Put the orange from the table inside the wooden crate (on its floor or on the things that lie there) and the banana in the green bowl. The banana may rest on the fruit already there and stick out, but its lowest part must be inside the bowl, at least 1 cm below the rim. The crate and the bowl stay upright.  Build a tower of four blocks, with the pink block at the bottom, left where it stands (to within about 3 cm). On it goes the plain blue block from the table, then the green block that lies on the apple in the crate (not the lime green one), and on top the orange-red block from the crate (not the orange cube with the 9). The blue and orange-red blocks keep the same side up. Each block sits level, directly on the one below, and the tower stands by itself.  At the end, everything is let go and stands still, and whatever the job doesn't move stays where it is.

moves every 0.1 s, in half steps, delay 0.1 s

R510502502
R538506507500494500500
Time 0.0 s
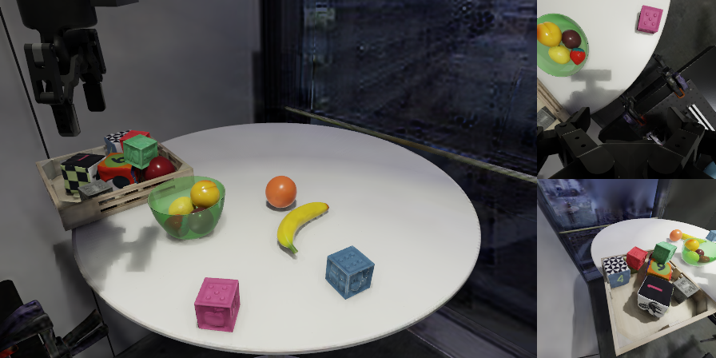C529 R444540360498600500507500400085

R581514517500488500500
R623528524500480500500
R658544528500478500500
R684564527500474500500
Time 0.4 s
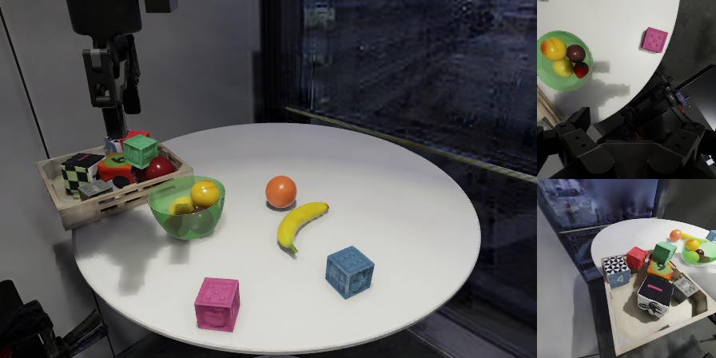C529 R466546364498600500518500402085

R702586523501472498500
R710608515501468498500
R709626506500468500500
R697640497500468500500
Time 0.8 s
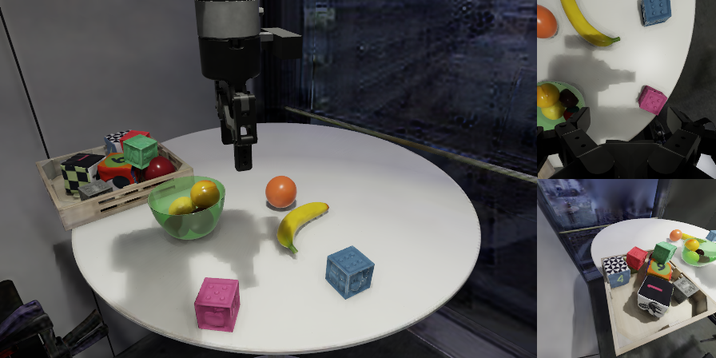C529 R503565367500600500537500407085

R679648489500470500500
R651646483500474500500
R622630481500478500500
R589606484500484500500
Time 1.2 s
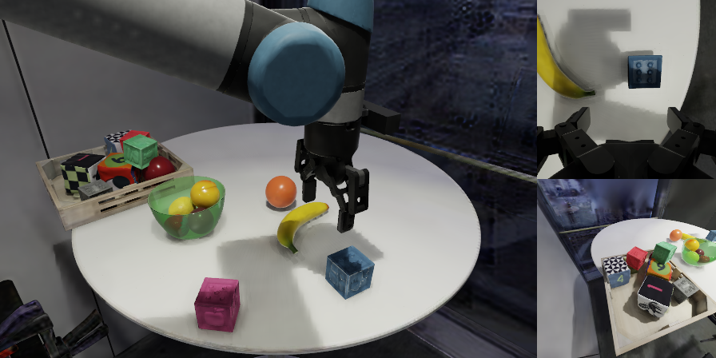C529 R530589364500600500551500414085

R553568488500490500500
R523534496
R505510498
R500504500
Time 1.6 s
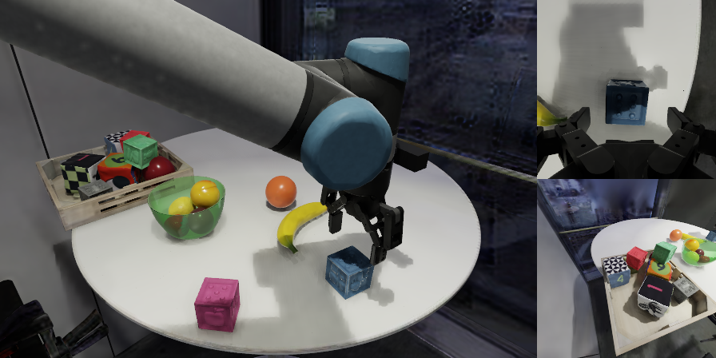C529 R535595364500600500554500416085

hold
R498504499
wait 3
R498514499499504502492
R497526501499506502492
R497534503500510500493
R496532505500510500500
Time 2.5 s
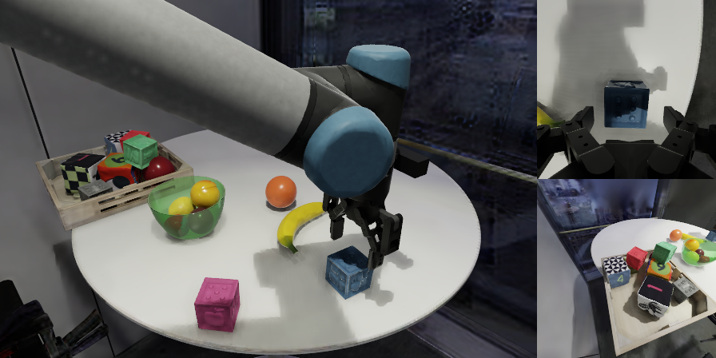C529 R535598364500600500551500414077

R497522503500508500500
R499520504
R499522502
R497526501
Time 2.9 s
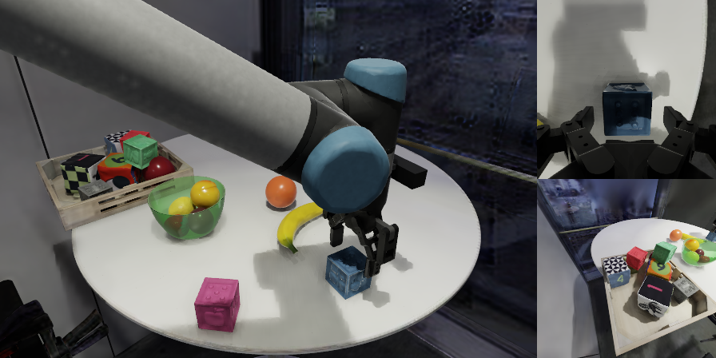C529 R535603364500600500548500412077

R497522501
R497518501
R499518502
R497514501
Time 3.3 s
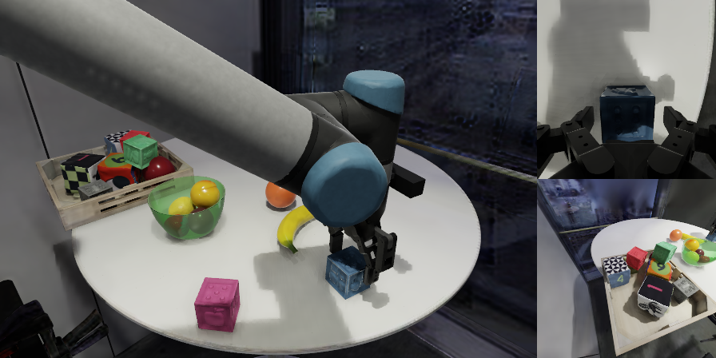C529 R535606364500600500548500412077

R497510501
R497506501500500500460
R497504501500500500460
R497502501500500500460
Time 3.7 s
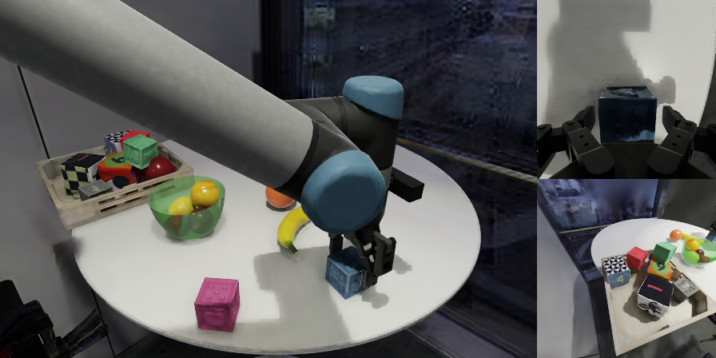C529 R535607364500600500548500412059

R497502501500500500460
R497502501500500500460
R497502501500500500460
R497502501500500500460
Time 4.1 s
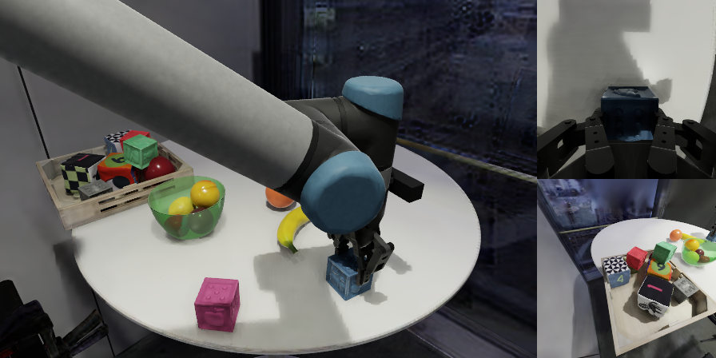C529 R535607364500600500548500412042

R497502501500500500460
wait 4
R497490501
R497478501
R497468501
R499464502
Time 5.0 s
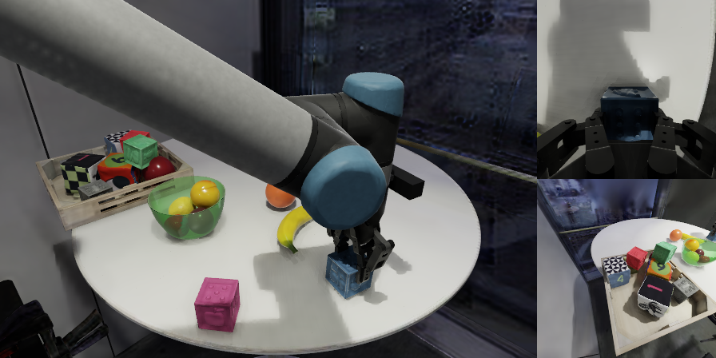C529 R534604364500600500548500412042

R499472502
R501484503
R501492503
R501494503
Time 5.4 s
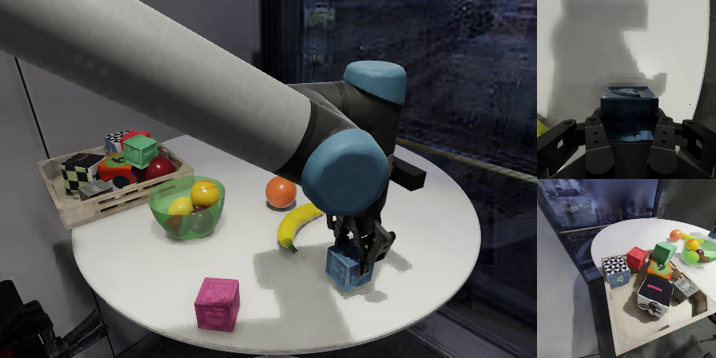C529 R534602364500600500548500412042

R499494502
R499494502
R499496502
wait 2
R487490495500504500490
R452470480500518500490
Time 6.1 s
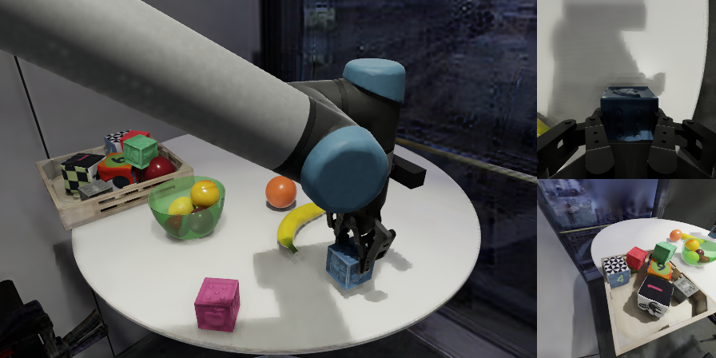C529 R534601364500600500548500412042

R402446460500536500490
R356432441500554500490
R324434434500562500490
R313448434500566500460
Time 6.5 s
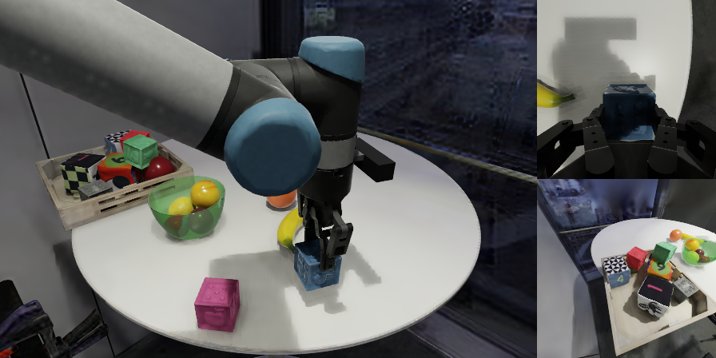C529 R512590356500600500521500402040

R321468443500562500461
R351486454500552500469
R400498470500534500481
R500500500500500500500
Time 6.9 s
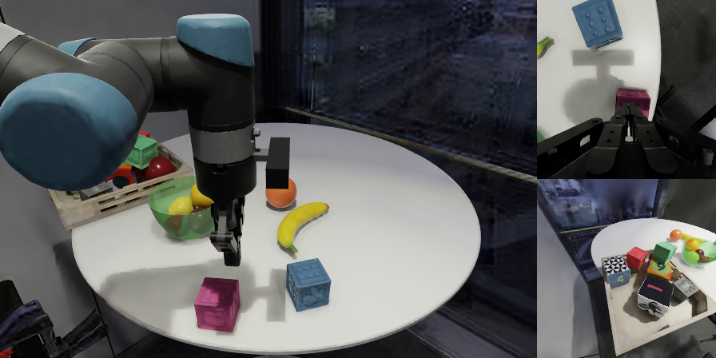C529 R484586347500600500488500401001

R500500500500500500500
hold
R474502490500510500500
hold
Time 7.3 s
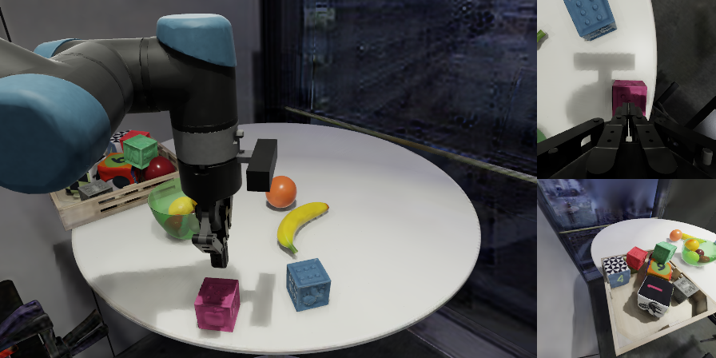C529 R484586347501600500488500401001

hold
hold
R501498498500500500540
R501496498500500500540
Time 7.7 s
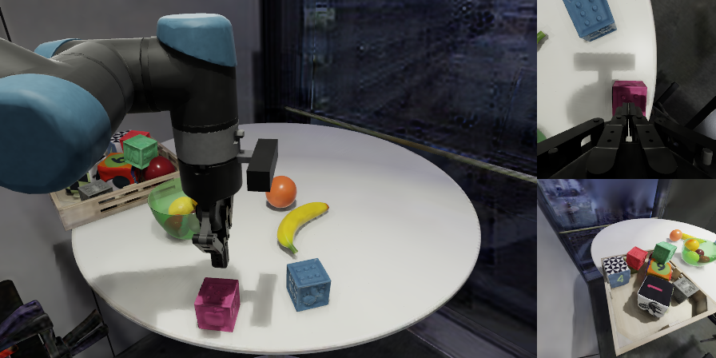C529 R484586347501600500488500401003

R500496500500500500540
R500498500500500500540
R500498500500500500540
R501498498500500500535
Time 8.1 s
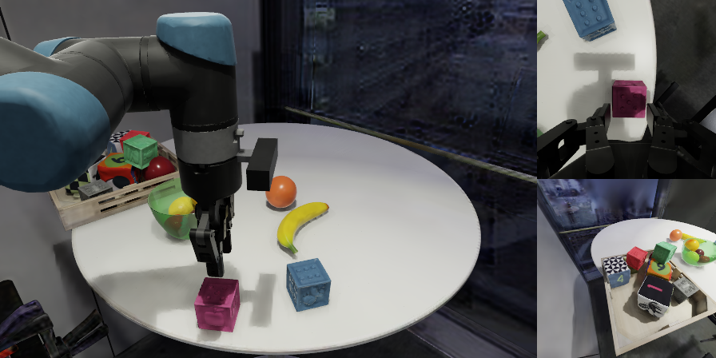C529 R484586347501600500488500401054

R500498500500500500523
R500498500500500500510
hold
hold
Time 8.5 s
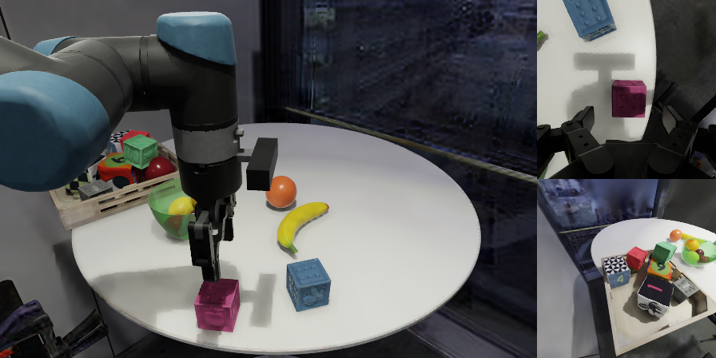C529 R484586347500600500488500401076

hold
R521502506500494500500
R570510517500478500500
R630524535500458500500
R666544548499446502500
R660558552499446502500
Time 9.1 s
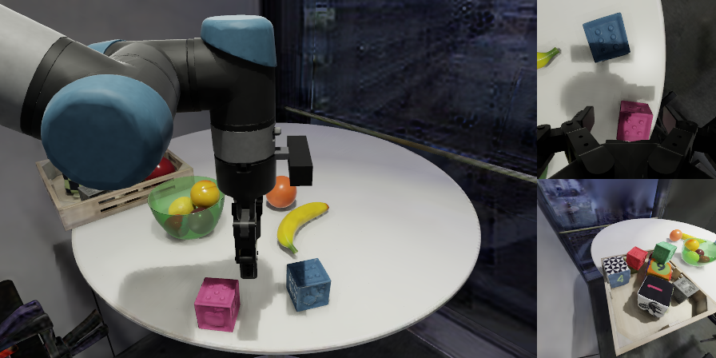C529 R506590353500600500513500401076

R613552539499462502500
R553530519500480500500
R512512507
R499504502
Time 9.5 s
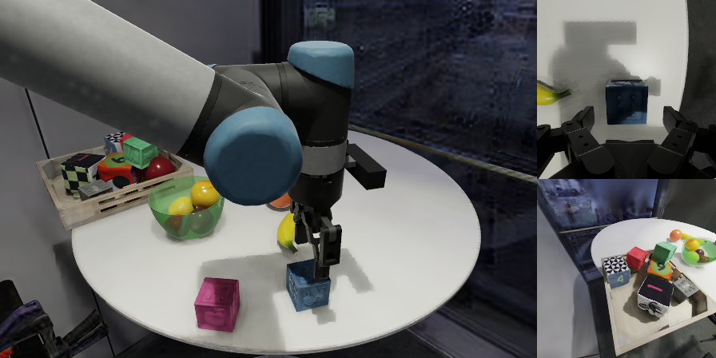C529 R517595357500600500525500403076

R499504502
R499504502
R499504502
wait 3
R499514502
R499526502
R497534501
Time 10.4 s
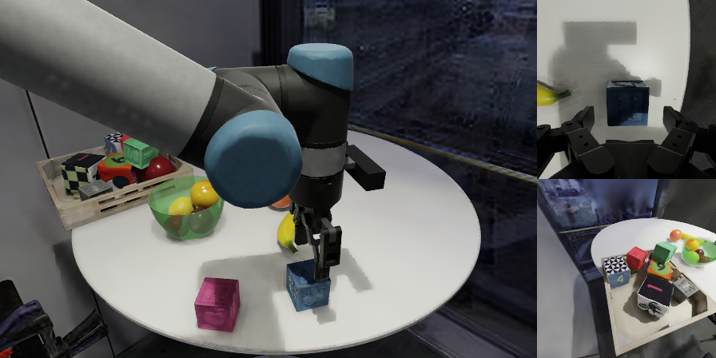C529 R517598357500600500526500403076

R498534499
R498522499
R500522500
R498520499
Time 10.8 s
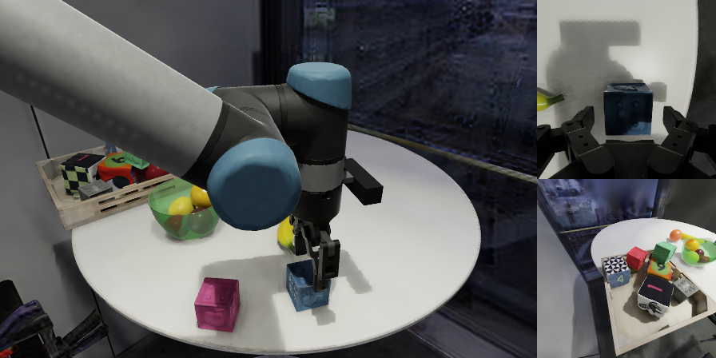C529 R517602357500600500526500403076

R498526499
R497522501
R498520499
R498518499
